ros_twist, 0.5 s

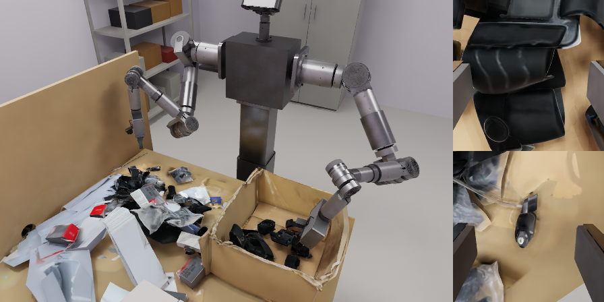R 383 -413 160, 4 -1 -100, -68 -73 -2, 43. L 499 379 69, 0 -37 -93, -100 -3 1, 49. Camera 1281 507 957, -73 -39 -56, -47 88 0

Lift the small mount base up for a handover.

right_twist: {linear: {x: 0.000, y: 0.000, z: 0.000}, angular: {x: 0.00, y: 0.00, z: 0.00}}
right_gripper: {position: 0.042}
left_twist: {linear: {x: 0.003, y: -0.024, z: 0.078}, angular: {x: 0.09, y: 0.14, z: 0.18}}
left_gripper: {position: 0.049}
